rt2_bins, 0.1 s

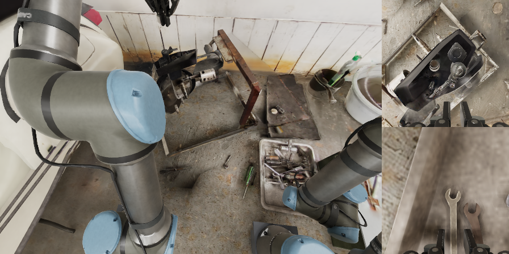R 198 -469 19, -3 13 -99, 97 24 1, 25. L 677 181 625, 0 0 -100, 30 95 0, 14. Camera 73 1 943, 48 11 -87, 11 -99 -6

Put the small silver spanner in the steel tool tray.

0 129 128 131 128 128 128 182 128 128 128 128 128 128 215
